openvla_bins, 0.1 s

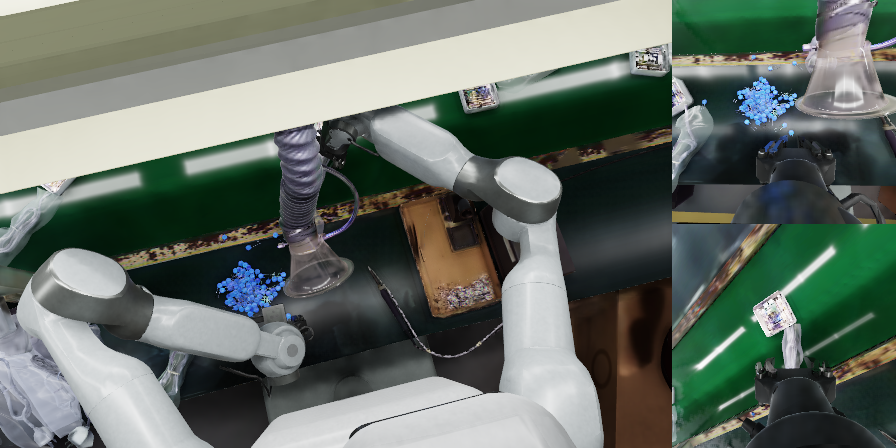R -47 -152 1231, -27 20 94, 90 40 17, 68. L -113 224 1170, -6 -2 100, 97 -23 5, 24. Camera 1235, 0 -23 -97

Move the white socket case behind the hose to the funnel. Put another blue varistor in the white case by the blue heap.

128 129 134 128 129 126 193 127 128 134 128 128 128 69
